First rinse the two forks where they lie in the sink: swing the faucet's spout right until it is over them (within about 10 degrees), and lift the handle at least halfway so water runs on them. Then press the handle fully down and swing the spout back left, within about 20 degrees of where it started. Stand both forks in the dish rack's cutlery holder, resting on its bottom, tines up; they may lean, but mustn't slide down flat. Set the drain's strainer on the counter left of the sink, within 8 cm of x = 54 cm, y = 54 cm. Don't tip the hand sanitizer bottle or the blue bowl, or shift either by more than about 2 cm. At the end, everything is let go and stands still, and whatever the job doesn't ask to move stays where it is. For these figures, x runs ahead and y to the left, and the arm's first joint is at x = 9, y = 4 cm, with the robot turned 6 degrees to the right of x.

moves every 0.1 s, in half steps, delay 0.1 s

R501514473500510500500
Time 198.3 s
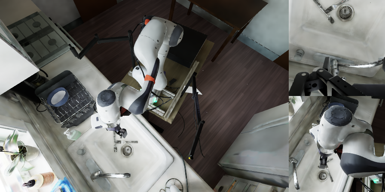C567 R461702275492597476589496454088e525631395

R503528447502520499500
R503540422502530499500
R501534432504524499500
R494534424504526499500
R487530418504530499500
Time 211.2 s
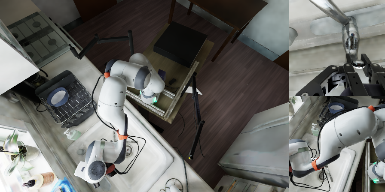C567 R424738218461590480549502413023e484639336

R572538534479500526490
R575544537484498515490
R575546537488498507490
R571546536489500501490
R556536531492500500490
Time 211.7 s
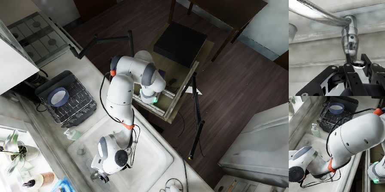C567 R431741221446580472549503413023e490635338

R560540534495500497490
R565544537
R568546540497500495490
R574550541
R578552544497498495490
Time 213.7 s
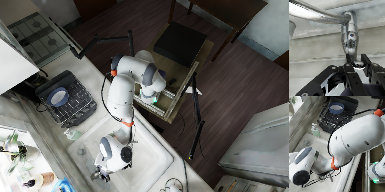C567 R432742221442575469549501413026e492635339

R524456520506498485528
R515432545510490484525
R513422573515480483515
R508436582514482487506
R507462605516478487500
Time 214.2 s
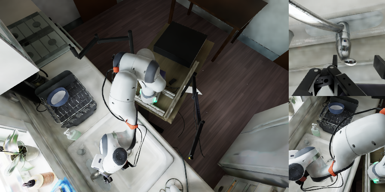C567 R436737222456585471554500416063e494633342

R509484620516472485500
R508496607513476489500
R507498613513474489505
R508498617516470487505
R505496604513476491500
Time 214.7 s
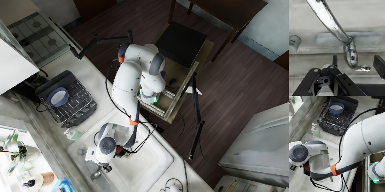C567 R438736236471592473568500427066e500629350

R502510608517476490500
R503528610520476486500
R504528598517480488500
R503546577517486490494
R504562559514490493494
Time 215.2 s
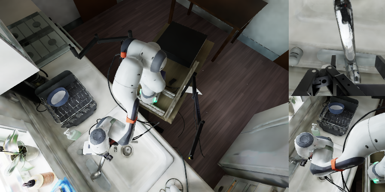C567 R438741248485596478579499439068e501628354

R503580544515490491495
R499566535512494495500
R518548511507512496492
R538526487504528499492
R538510481501530502493
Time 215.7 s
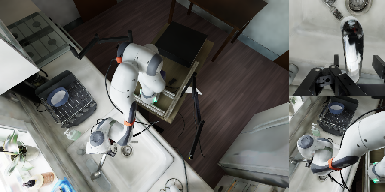C567 R442753252492599485582498442057e498630350

R547500469501536504495
R551496461501544504495
R539494469500540506495
R539494460503542505500
R536494455505546505500
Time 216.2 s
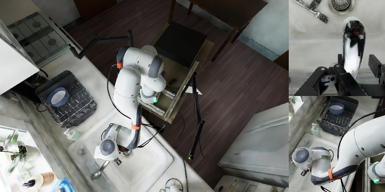C567 R453754243490598486569497428049e498631346

R526494463505542505500
R524496452505544505500
R520496443505548505500
R512496452505542505500
R509498440503544505500
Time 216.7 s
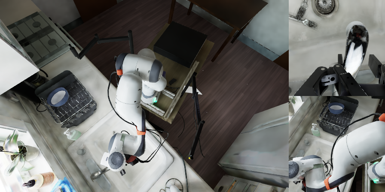C567 R462754232487599490550497414049e497633339

R502498433505548505500
R496496443505542505500
R488496433504544507500
R481496427504548507500
R476496438504544509500
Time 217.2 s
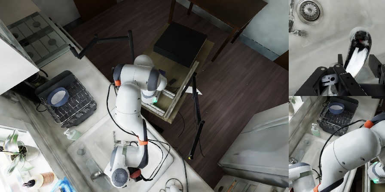C567 R467754219487599493529497404049e494639330

R473474442504542509500
R473452450504540509500
R474406479503530511500
R476370506503522511500
R478390521504516509500
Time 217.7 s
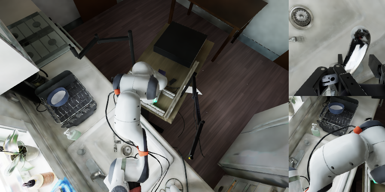C567 R467749208486599497511499401049e493644322

R481422528502514509500
R484456531502512507500
R486480530503510505500
R486486530503510505500
R487486528503510505500
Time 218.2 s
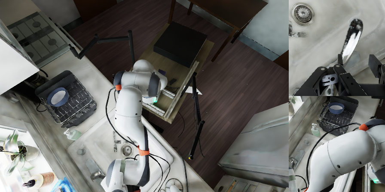C567 R466739208485599497509499400049e495642324

R489486526503508505500
R495486521501506504500
R498490516
R501494511
R500500506
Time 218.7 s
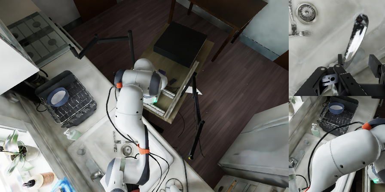C567 R464737211483599499504500400049e496641326

hold
R497504497
R497504495
R498502493
R498502493
R498502493
R498502493
R498502493
R498502493
R498502493
R498502493
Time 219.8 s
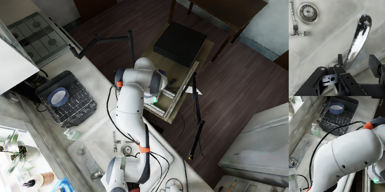C567 R464737212483599499504500400049e496640327

R498502493
R499502496
R499502496
R499502496
R501504527500498498500
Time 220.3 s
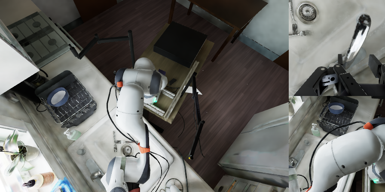C567 R464737212483598499504500400049e496640327

R502508556501498494500
R503512585502498492500
R507504580500498492500
R512500592500496492500
R515498603499496489500
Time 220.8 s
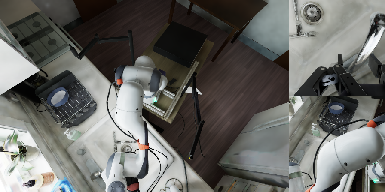C567 R463740218484599500504501400049e496638330

R518500616499496487500
R515498597499496489500
R514498600499496489500
R517500603499496489500
R517504614499496489500
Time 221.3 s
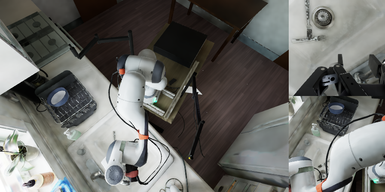C567 R464742232488599501505501400049e499633340

R514502594498496491500
R513504596498496491500
R512508600497496489500
R513512611497496487500
R511508589497498489500
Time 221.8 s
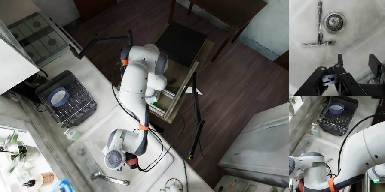C567 R465744246493600501507502400049e503629349

R507518588497498489500
R505530586497498487500
R503542594498498485500
R497558586499500481495
R494570575497502481495
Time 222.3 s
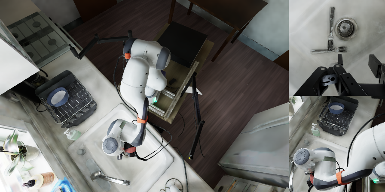C567 R465750260500600502508502400048e505627355

R491576562497502481500
R496558542498500485500
R493564529498502483500
R491572518498502483500
R485586517499504481500
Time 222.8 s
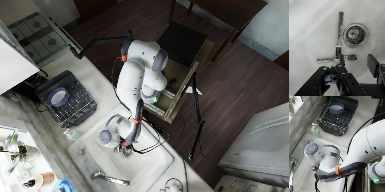C567 R463762269509600501506501400044e502628353

R488570516498502483500
R484576513498502483495
R484578508498502483495
R480586507499504481500
R483566502498504485500
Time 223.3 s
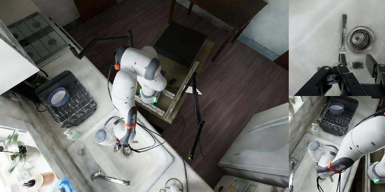C567 R460776272518598501505501400039e495632345

R481572501498502485500
R484578500498502485500
R483588502498502483500
R485568500499502487500
R488574497499502489500
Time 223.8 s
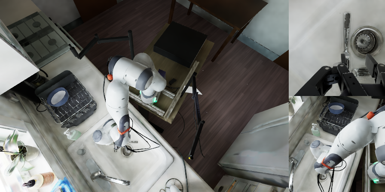C567 R458790274525597502503501400039e486638336

R491580494496502491500
R495584495496502491500
R497570495496502491500
R500562494496502493500
R500552490495502495500
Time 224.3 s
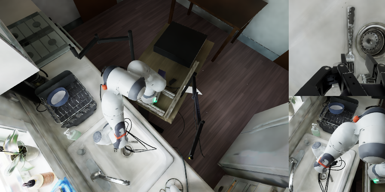C567 R456804275529596503503502400039e478646328

R502546490495502497500
R502540490495502497500
R502532490495502495500
R502526492495502495500
R502522492495502497500
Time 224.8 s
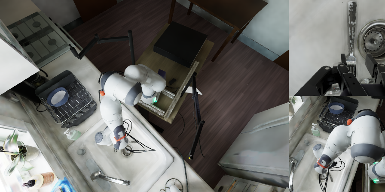C567 R456813275529596502502502400039e474652323

R502520492
R503520495
R503518495
R503512495
R501508494
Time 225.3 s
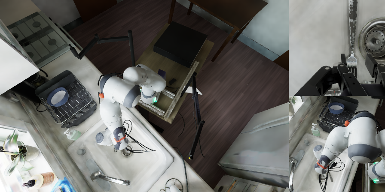C567 R456816275529596502502502400039e473655322

R501502494
R501500494
R503498495
R503498495
R503498497
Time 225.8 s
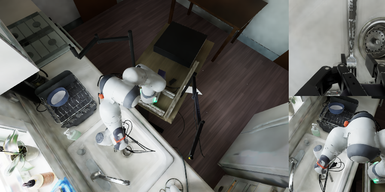C567 R456817274529596501502501400039e472655321

hold
hold
hold
hold
hold
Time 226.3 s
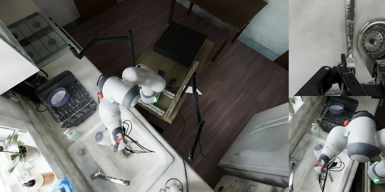C567 R456817274531595500501499400039e471656322

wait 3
R507524504
R515546506
R519558505
R522562503
R515550500
R507538496
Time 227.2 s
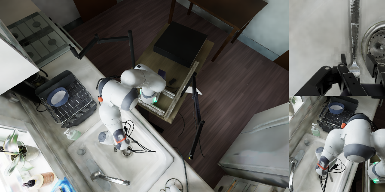C567 R459824275530595500501500400039e469660319

R501524494
R500516494
R500512494
R500510494
R500510494
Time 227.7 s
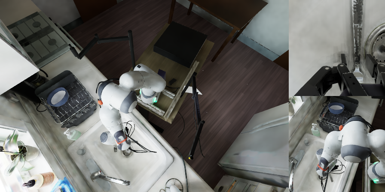C567 R461829275530595500501500400039e468664317

R499508496
R499506496
R499504496
R499502496
R497502495
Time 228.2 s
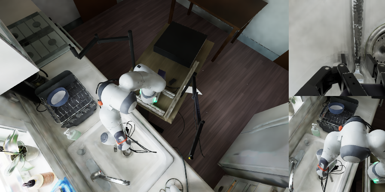C567 R461830275530595500501500400039e468665316

R499502498
hold
R500502500500500498461
R500500500500500498461
R500500500500500498464
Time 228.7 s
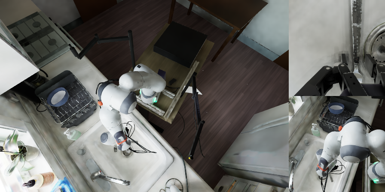C567 R460830275530595500501499400031e467665316

R502502500502500499474
R503500503502500499483
R503496503502500499491
R503496503502500499491
R503496503502500499491
R503496503
R503496503
R503496503
R503496503
R503476503
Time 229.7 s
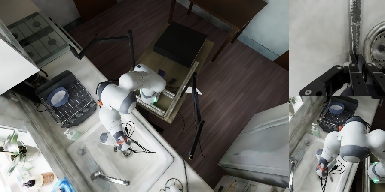C567 R460830274530595500501499400009e468665317

R501458502
R498426501
R493398502
R490376506
R493364511
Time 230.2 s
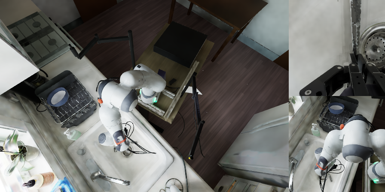C567 R460823272532595499502499400009e470660319

R498396518
R502430523503500505491
R504464526505500505491
R506486526505500503491
R502492523505502503491
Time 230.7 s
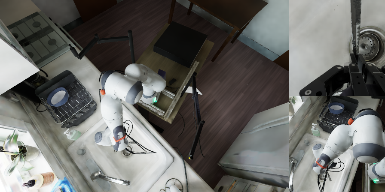C567 R459809272532595498502497400009e476650325

R499492518505502503491
R499490514
R498490508
R500490502
R500494500
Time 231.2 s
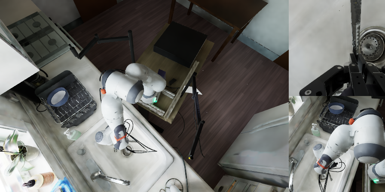C567 R459808274531595500501500400009e476649325

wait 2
R498504500
R498504500
R498504500
R499504498
R500504498
R500504498
R500504498
R500504498
R500504498
R500504498
R500504498
R500504498
R499504498
hold
R499502498
R497500495
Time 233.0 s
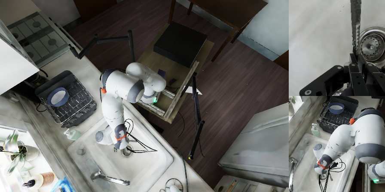C567 R459808275531595501501500400009e477648326

R497500495
R487454501499504506491
R480410505500508510491
R472366512500512515491
R476334523502514515491
R493362529502510509491
R499360535502512509491
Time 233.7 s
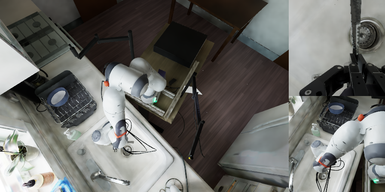C567 R453794272524597499497499400009e483641332

R498360541504512509491
R489352545505516512491
R484340548505516514491
R475340558504518517491
R471344567505518520491
